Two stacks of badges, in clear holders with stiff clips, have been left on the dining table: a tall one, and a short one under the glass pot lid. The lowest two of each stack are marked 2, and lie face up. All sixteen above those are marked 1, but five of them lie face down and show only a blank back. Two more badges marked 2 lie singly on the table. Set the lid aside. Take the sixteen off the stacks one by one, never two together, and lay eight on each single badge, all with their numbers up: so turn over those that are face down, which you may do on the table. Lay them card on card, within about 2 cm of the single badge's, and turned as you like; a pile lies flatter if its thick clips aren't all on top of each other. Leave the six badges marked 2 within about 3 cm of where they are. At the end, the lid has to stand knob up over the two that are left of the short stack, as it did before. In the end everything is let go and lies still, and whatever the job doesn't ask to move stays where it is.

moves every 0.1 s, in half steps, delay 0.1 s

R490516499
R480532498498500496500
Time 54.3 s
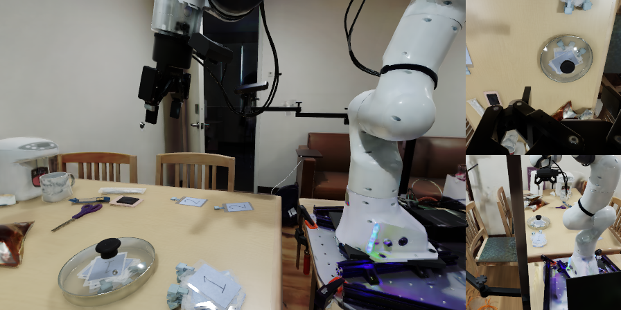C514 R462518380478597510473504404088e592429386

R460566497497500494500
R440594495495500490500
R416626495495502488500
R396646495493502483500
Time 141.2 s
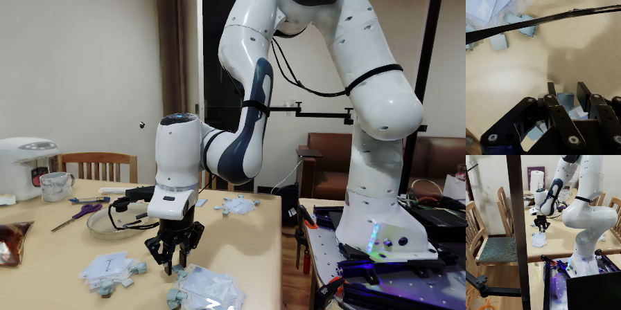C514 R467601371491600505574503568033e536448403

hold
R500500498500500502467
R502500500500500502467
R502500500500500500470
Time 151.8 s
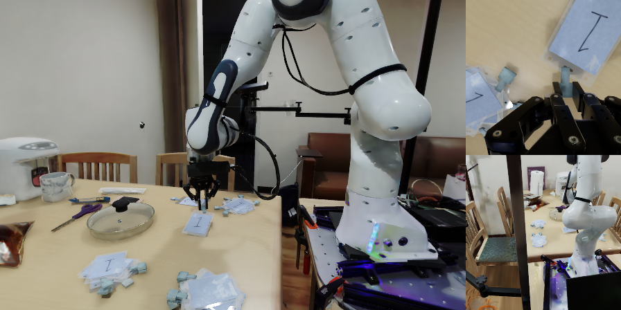C514 R474597448502600501404502471020e541446408

R618448528491588509490
R642462530489608511490
R652472533487618513490
R652482533487626515490
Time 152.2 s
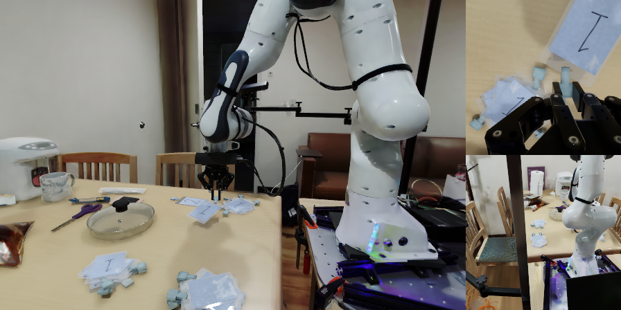C514 R493592456497600496404498526020e551440410

R650490535487628515490
R642496532485626513490
R634502531485622511490
R614502528485606509490
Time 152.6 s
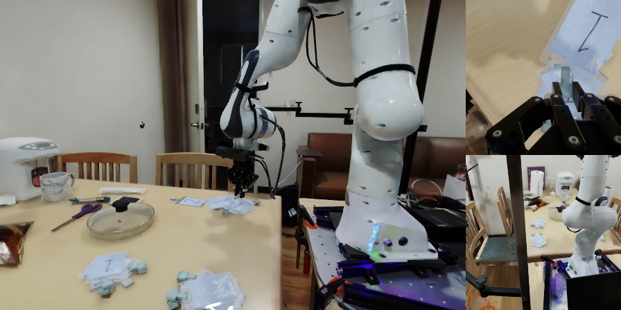C514 R512593461490599492432498573020e558437412

R596502526487594507490
R571506520492572505490
R553510512494556505490
R534520505498536504490
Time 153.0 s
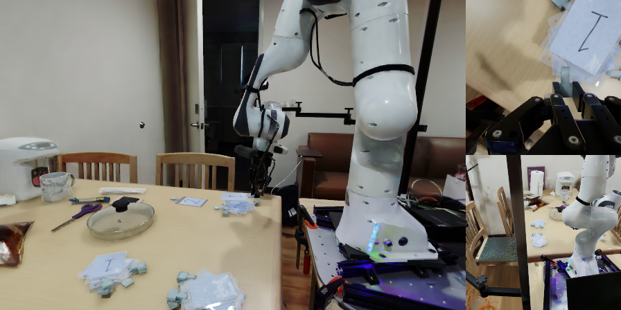C514 R524595465483598491468503595020e560437415

R522532502500522502490
R514534499502510500490
R510534503
R507528509
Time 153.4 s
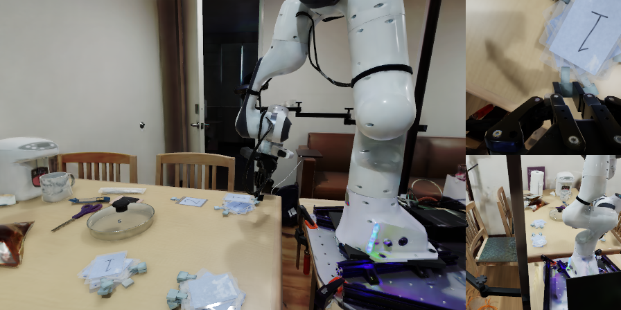C514 R525599464482598491473504596020e558438416

R505522512
R507514513
R507508513
R507504511
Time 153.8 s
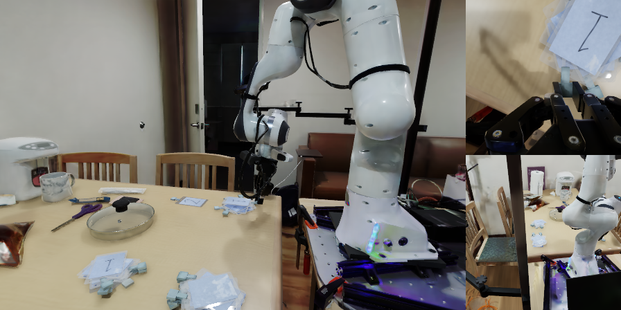C514 R525601464482598491473504596020e556440418

R507502511
R507502509
R505502506
R504502504
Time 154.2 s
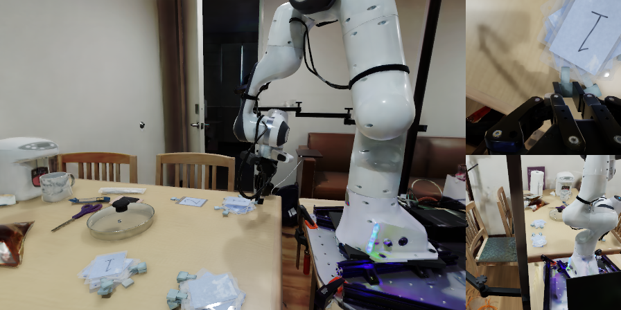C514 R526602465482598492474503597020e555440418

hold
hold
hold
hold
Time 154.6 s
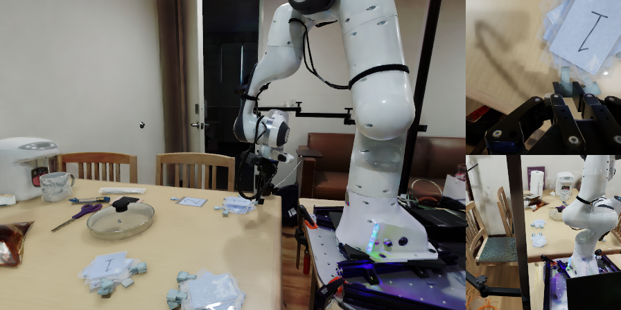C514 R526602465482598493474502597020e555440418

R500498500500500500540
R500498500500500500540
R500480500500500500540
R500462498500498500540
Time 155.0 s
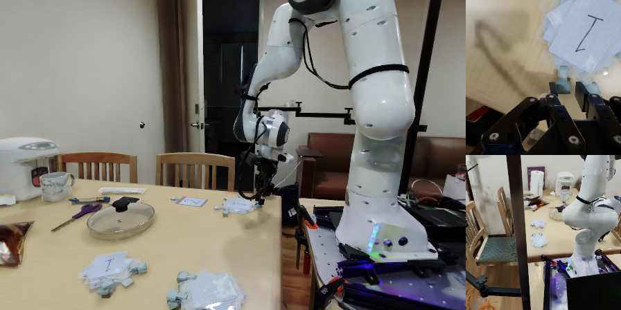C514 R526602466482598493474502597039e556440418

R486450473502478500540
R475442442506460501540
R455448394508430501532
R444456359512410501523
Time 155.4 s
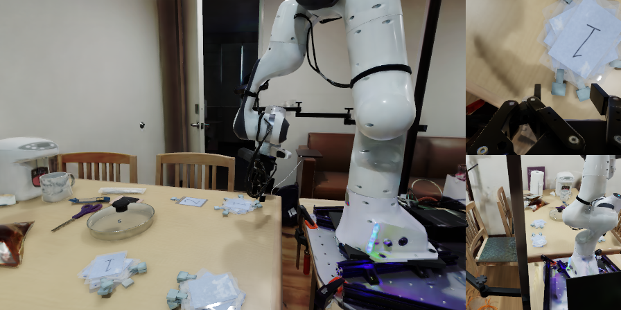C514 R521596461484598493453499588079e559437413

R437464338516392501514
R436468332518382502505
R438470332520376502500
R439472336520372502500
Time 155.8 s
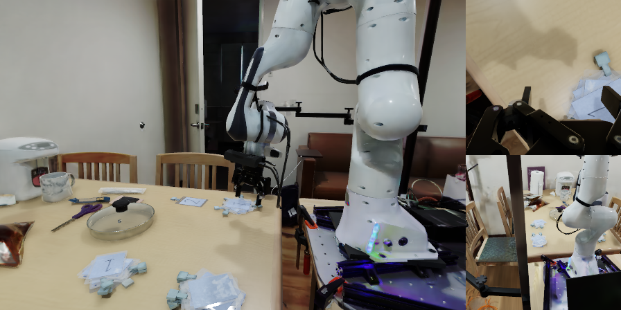C514 R510594440488599493416494554088e562434405

R441472337518372502500
R443472337518372502500
R443474337516372501500
R446474335516372501500
